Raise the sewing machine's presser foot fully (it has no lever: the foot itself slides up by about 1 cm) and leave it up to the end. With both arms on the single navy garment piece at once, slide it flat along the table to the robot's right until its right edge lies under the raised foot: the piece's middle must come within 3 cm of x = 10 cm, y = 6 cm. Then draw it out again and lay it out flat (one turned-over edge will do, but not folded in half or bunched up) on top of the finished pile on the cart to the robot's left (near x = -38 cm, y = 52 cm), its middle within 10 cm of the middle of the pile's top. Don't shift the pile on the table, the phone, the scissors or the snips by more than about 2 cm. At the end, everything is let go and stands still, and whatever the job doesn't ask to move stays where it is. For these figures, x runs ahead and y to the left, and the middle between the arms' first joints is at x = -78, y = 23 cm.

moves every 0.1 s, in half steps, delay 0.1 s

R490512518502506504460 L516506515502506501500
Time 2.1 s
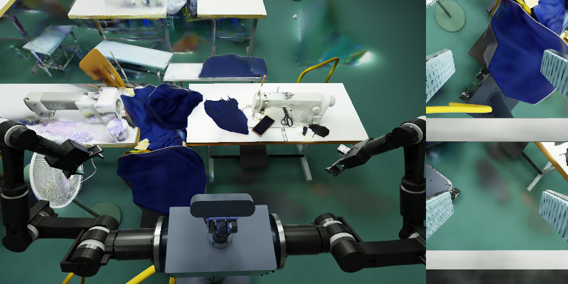C557 R628712358499596528573482565086 L383711355502596529574479564086

R481524539508514509460 L529508531506510502500
R465546572513524516460 L557518557511520506500
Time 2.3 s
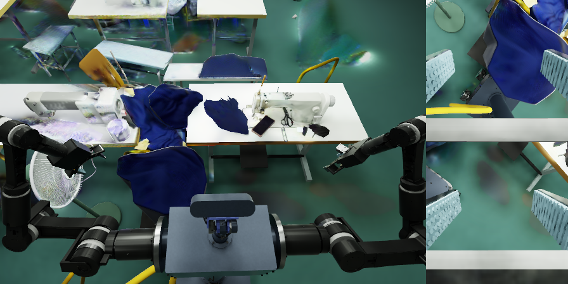C557 R626714362498595530577482561055 L385713358502595530576479561086

R452562597516532521475 L578526579512526507500
R447570609517534524494 L588532588514530509500
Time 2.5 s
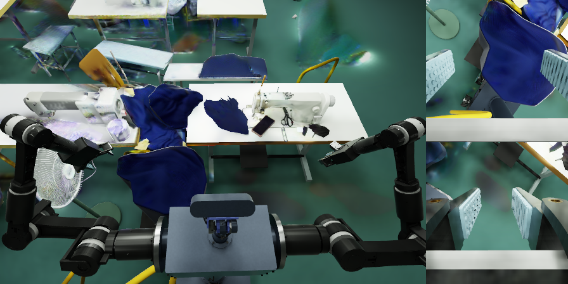C557 R621721372495593537585484550028 L394715367503594534583479552086

R446572616518536525500 L593532594515534510500
R446572629518538525500 L598534598514534511500
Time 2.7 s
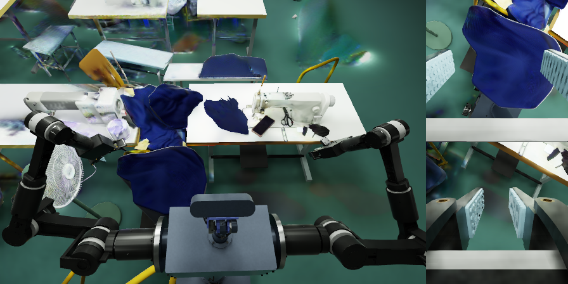C557 R615728385492589544592490537028 L404719377504592538590479540086

R447566638518536525500 L598532598515532510500
R444574635519534521500 L598534595515532510500
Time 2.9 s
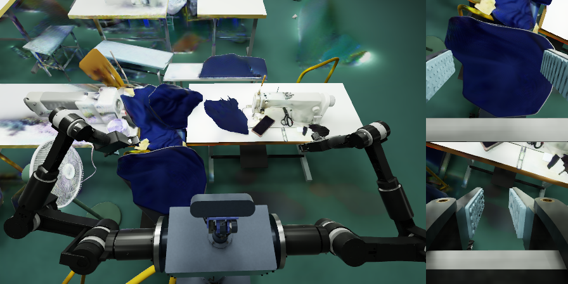C557 R609735400491585552597497523028 L415723387505590542595482527086

R441582630520532519500 L598536595515534510500
R441588617524524515500 L600538592516532508500
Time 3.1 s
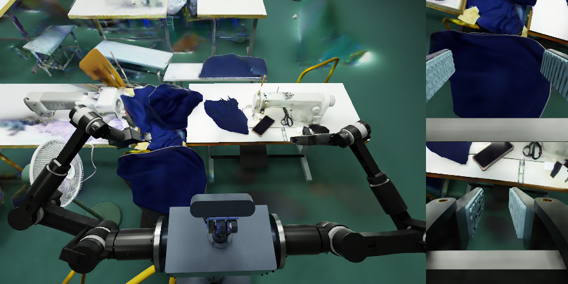C557 R603744414492580560599503510028 L425727397508588546598484513086

R438596607524518512500 L603544586518530507500
R441598588527512504500 L606548579522530505500
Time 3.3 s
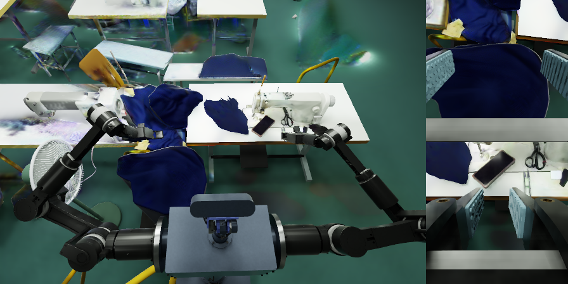C557 R596753426493573568600507503028 L437732406511585551599486501086

R439598572530506501500 L605550578522526502500
R443600580529502496500 L604556569523524501500
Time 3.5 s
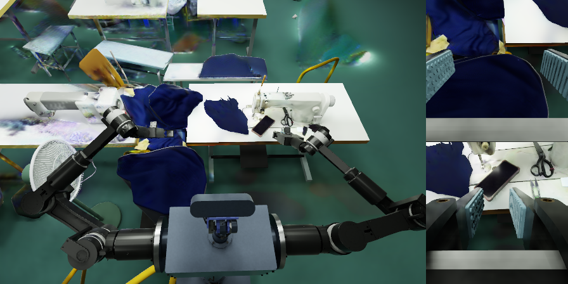C557 R590763434495564577600507500028 L448738414516581556599488490086

R443596598533500491500 L609560566524524499500
R439594603533498491500 L608566557525522497500
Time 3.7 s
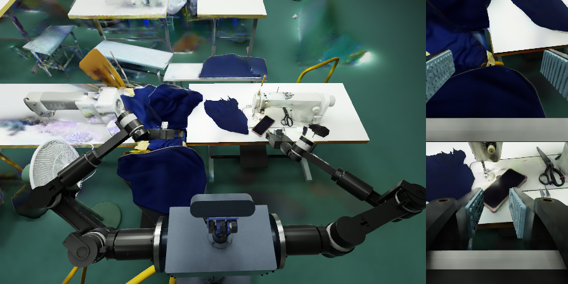C557 R585772445498554584600505499028 L460745421522576562597489479086

R444596604532498490500 L610570551528522494500
R453580599523498493500 L606570550526522493500
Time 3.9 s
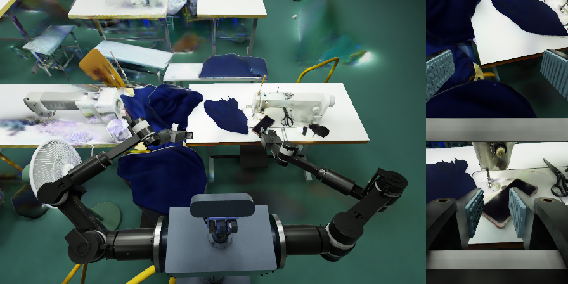C557 R580782457500543590600501500028 L472752427528569567595489471086

R465566593514498496500 L604570546525520495500
R482544576506500499500 L586556537521516496500
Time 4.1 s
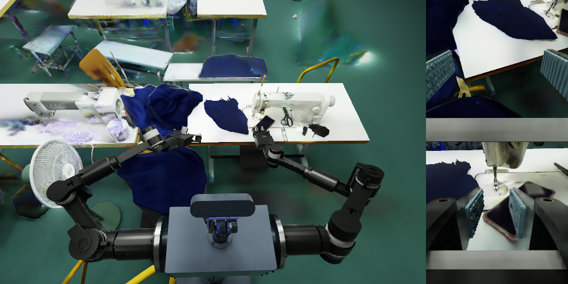C557 R577790467500538592600499501028 L483760432535561571592490463086

R498528560 L570544531518514497500
R497514542 L549528525514508496500
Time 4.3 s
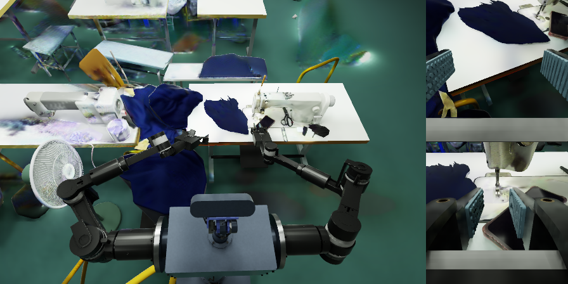C557 R576792473500537593600499501028 L491765435540556573590491457086

R500510528 L534520515510506498500
R499508520 L521510512506504499500
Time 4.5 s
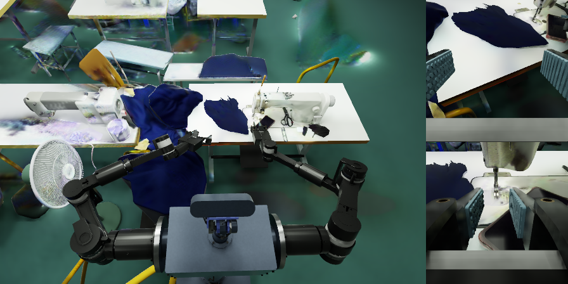C557 R575794476499537593600499501028 L495768436542553574589492455086

R503504515 L511506512503502500500
R504502508 L504500508
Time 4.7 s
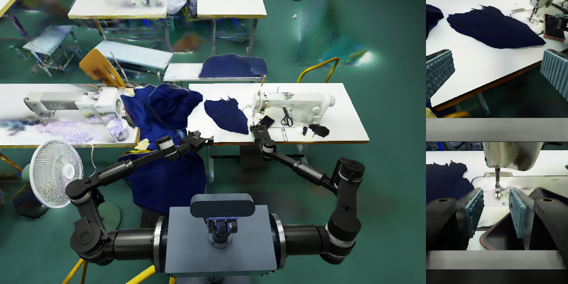C557 R575794478499538593600499501028 L497769437542553574589492455086

R502500504 L499498504
L499496504
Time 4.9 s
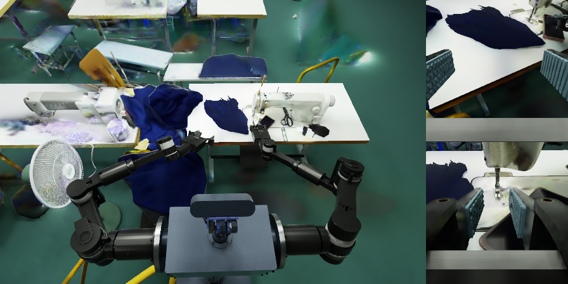C557 R575794478499537593600499501028 L497769437543553574589492454086

R503498503 L498496506
R503500503 L496496505
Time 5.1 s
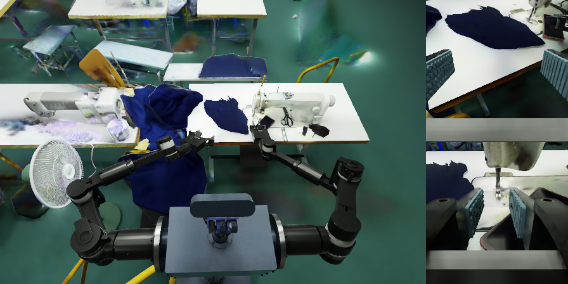C557 R575794478499537593600499501028 L497769437543553574589492454086

R503500503 L496496505
L497496503
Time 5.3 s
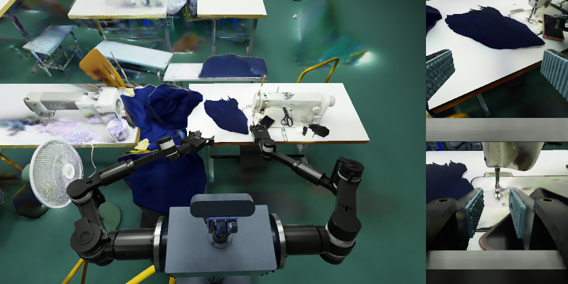C557 R575795478500537593600499501028 L497769437543553574589492454086

hold
hold
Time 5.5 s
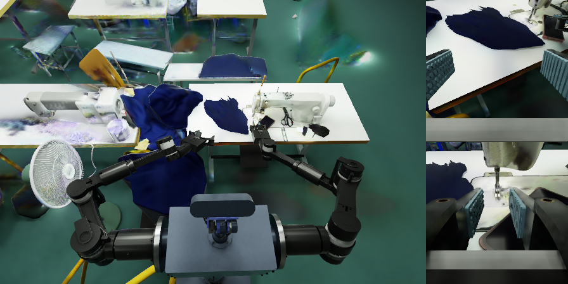C557 R575795478500538593600500501028 L497769437543552574589492454086

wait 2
R501510521498498499495
R501520542498494499495
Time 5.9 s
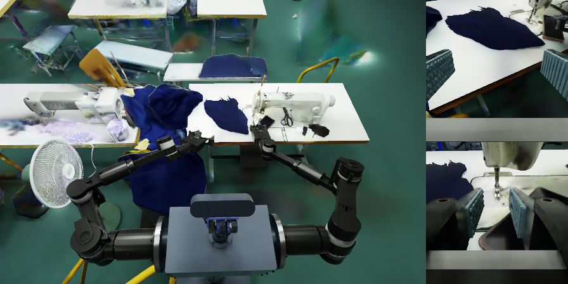C557 R576796480499538592600499501027 L497769437543552574589492454086

R499526558497494500500
R500530567496492499500
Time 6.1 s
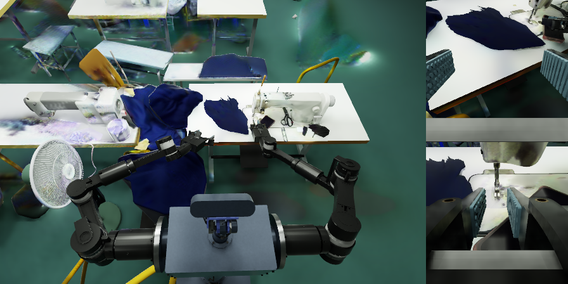C557 R576800486497539592600499503023 L497769437543552574589492454086

R494524557497494500500
R495520547
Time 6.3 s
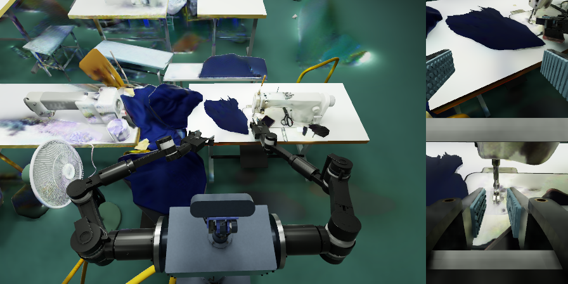C557 R577802492496541591600499505023 L497769437543552574589492454086

R494516536
R493512528
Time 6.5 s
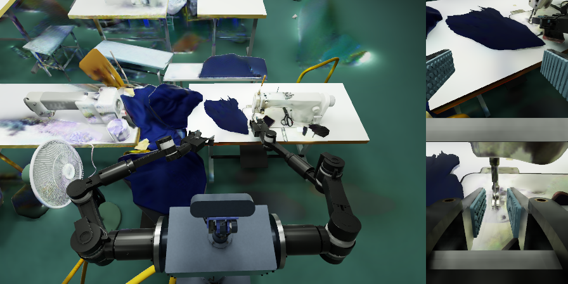C557 R576804496495541591600499506023 L497769437543552574589492454086

R495510522
R499508517
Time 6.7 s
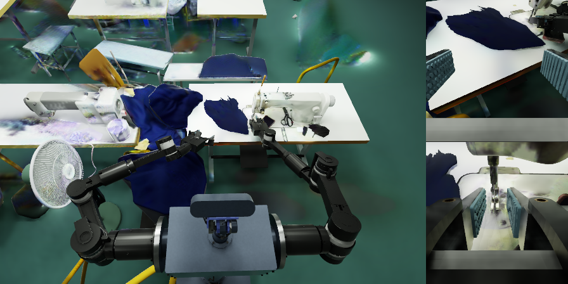C557 R576805499495541591600499506023 L497769437543552574589492454086

R496504512
R495504509
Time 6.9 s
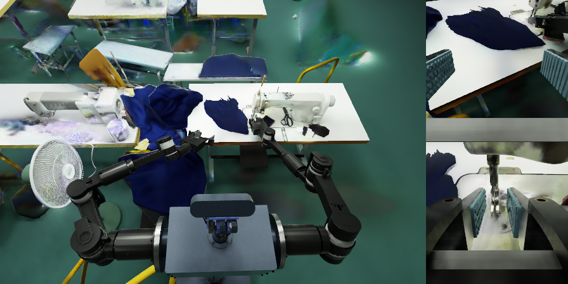C557 R576806500495541591600499506023 L497769437543552574589492454086

R496504507
R495502506
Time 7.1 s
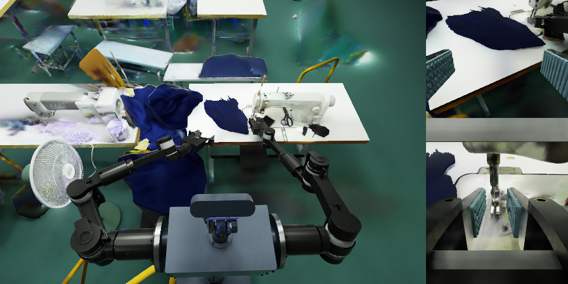C557 R576806501495541591600499506023 L497769437543552574589492454086

R497500503
hold
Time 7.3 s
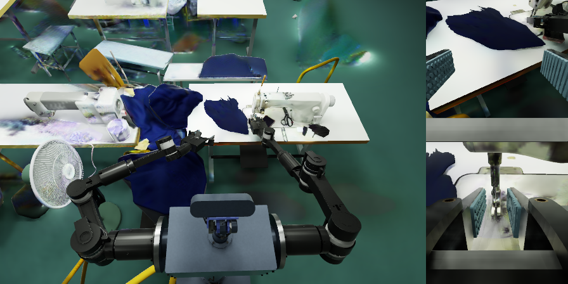C557 R575807502495541591600499506023 L497769437543552574589492454086

hold
hold
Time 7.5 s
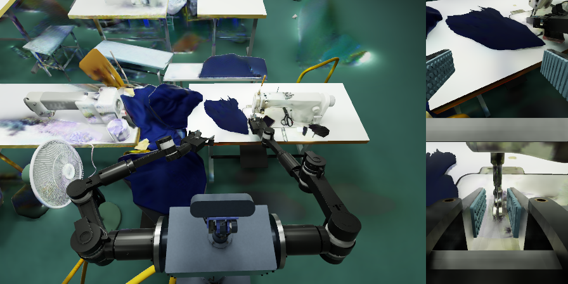C557 R575807502495541591600499506023 L497769437543552574589492454086

hold
R500500500498498499495
R500500500500498500495
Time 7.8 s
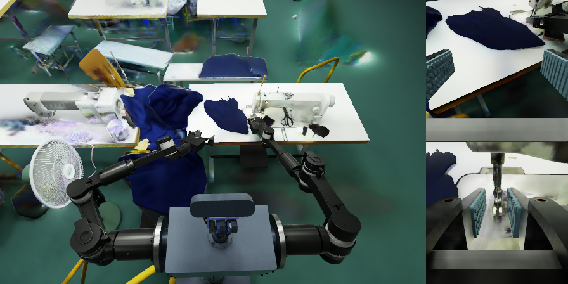C557 R575807501494541591600498507022 L497769437543552574589492454086

R502500501500502503491
R500502500500500497492
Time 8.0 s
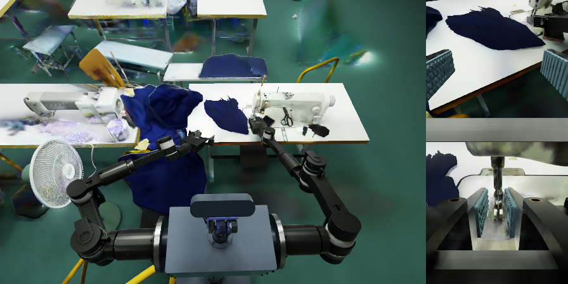C557 R575806502494541591600499506016 L497769437543552574589492454086

R497500500500498500492
hold
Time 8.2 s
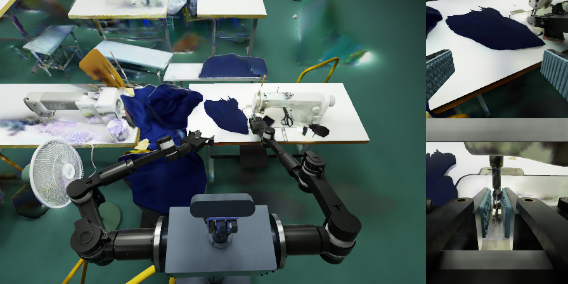C557 R575806502495541591600499506010 L497769437543552574589492454086

hold
hold
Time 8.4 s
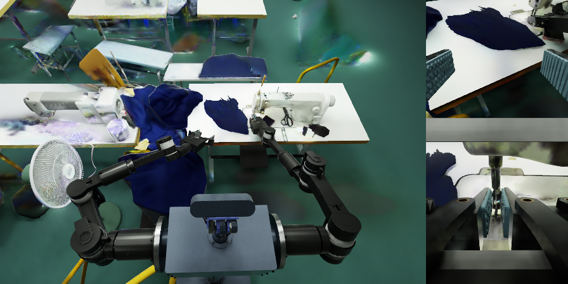C557 R575806502494541591600499507010 L497769437543552574589492454086

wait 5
R500496500
R499490502
R500490503
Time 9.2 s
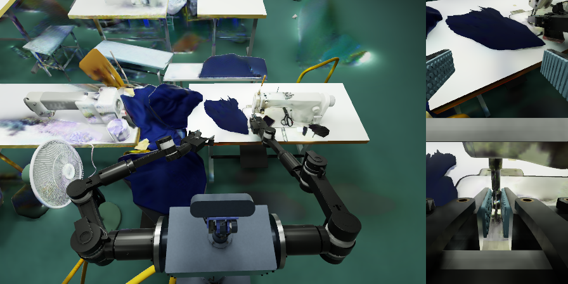C557 R575805502494541591600499507010 L497769437543552574589492454086

R502490501
R502492501
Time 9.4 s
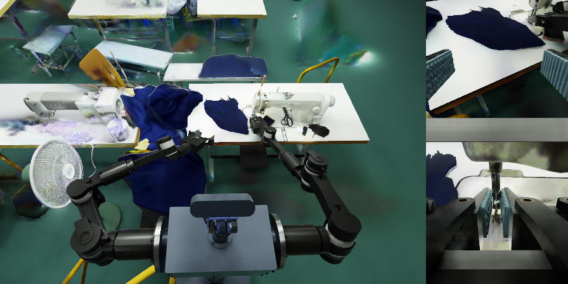C557 R575805502494541591600499507010 L497769437543552574589492454086

R503492503
R500494503
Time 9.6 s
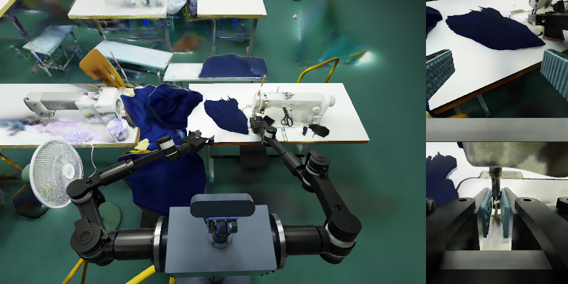C557 R575804502494541591600499507010 L497769437543552574589492454086

R499494502
R499496502
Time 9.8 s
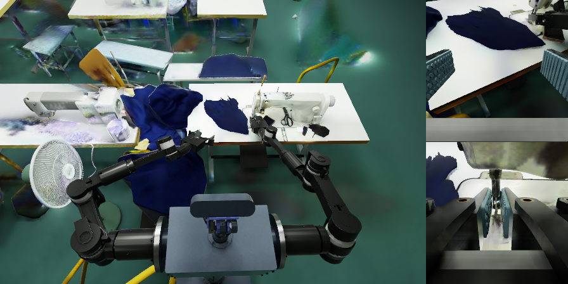C557 R575804502494541591600499507010 L497769437543552574589492454086

hold
hold
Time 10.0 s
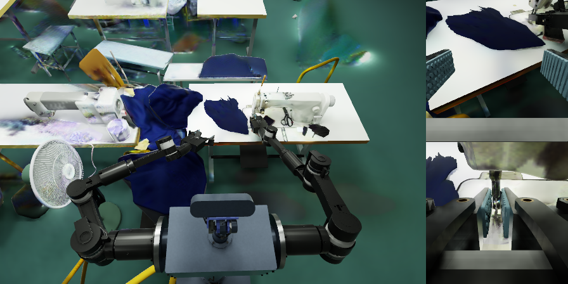C557 R575804502494541591600499507010 L497769437543552574589492454086

hold
R500498500500500500517
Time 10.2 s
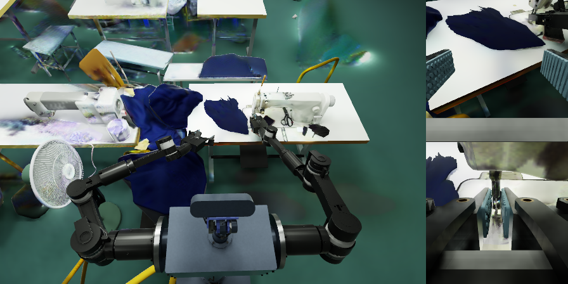C557 R575804502494541591600499507010 L497769437543552574589492454086

R500498500500500500517
R499498502500500500513
